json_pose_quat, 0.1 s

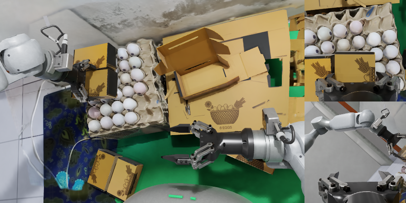R 334 6 417, -7 97 22, 67 21 -71, 97. L 513 320 282, 2 -3 -100, -100 -8 -2, 96. Camera 317 -200 974, 18 40 -90, 9 -92 -39
{"right": {"position": [0.334, 0.006, 0.417], "rotation": [0.735, -0.574, -0.250, -0.259], "gripper": 0.097}, "left": {"position": [0.513, 0.320, 0.282], "rotation": [0.003, 0.735, -0.678, 0.018], "gripper": 0.096}}

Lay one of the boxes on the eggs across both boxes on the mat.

{"left": {"position": [0.512, 0.319, 0.282], "rotation": [0.003, 0.736, -0.677, 0.017], "gripper": 0.097}}
